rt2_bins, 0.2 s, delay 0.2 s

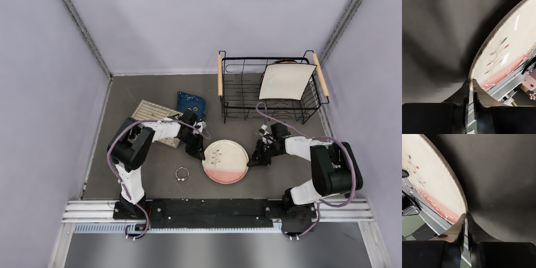R 196 -168 23, 12 61 -78, -14 -77 -62, 5. L 229 40 20, -12 -55 -82, -13 -81 57, 7. Camera -160 18 946, 48 3 -88, 0 -100 -3

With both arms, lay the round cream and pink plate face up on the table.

0 129 128 128 128 128 128 255 128 128 128 128 128 128 255
